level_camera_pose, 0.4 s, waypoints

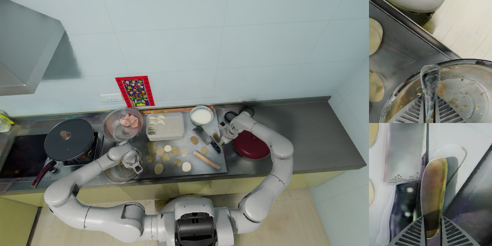R 248 1268 665, -13 98 15, 78 0 63, 21. L -353 1212 470, -13 98 14, -77 -1 -64, 12. Camera 1330, -2 83 55, 100 2 0
R562817416487598515578500563021 L412803367487598514423499436012

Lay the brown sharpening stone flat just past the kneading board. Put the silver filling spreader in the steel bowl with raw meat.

R564811411488598517580499559000 L411789374482596520432502427000
